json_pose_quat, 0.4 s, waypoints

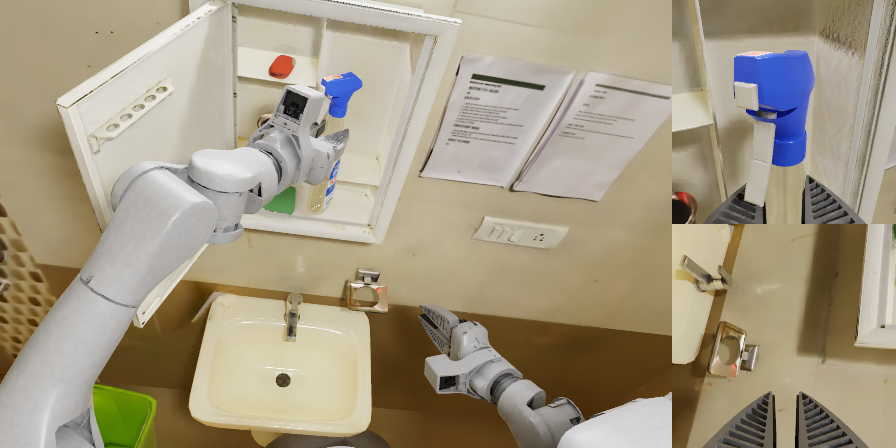R 359 -126 441, 87 0 -50, 50 0 87, 17. L 564 64 768, 66 -66 -36, -70 -71 1, 29. Camera -5 332 1257, 58 -32 -75, -31 -94 16
{"right": {"position": [0.359, -0.126, 0.441], "rotation": [0.354, 0.612, 0.612, 0.355], "gripper": 0.017}, "left": {"position": [0.564, 0.064, 0.768], "rotation": [0.218, 0.763, -0.311, 0.523], "gripper": 0.029}}

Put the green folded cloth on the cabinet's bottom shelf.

{"right": {"rotation": [0.354, 0.612, 0.612, 0.354], "gripper": 0.018}, "left": {"position": [0.572, 0.051, 0.805], "rotation": [0.220, 0.756, -0.315, 0.531], "gripper": 0.019}}
